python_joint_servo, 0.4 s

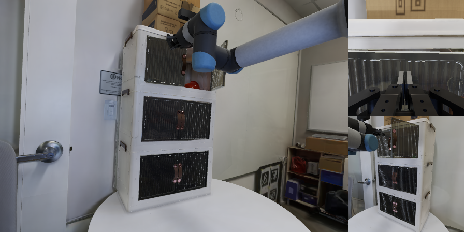R joints -178 -65 71 -187 -101 0, 810 122 751, 99 -14 0, -14 -99 0, 1. Camera 148 546 456, 83 -56 -2, -56 -83 6
arm.servo_j([-3.098, -1.126, 1.245, -3.257, -1.760, 0.000])
arm.gripper.move(0.001)

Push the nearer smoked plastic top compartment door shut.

arm.servo_j([-3.117, -1.114, 1.225, -3.250, -1.719, 0.000])
arm.gripper.move(0.000)
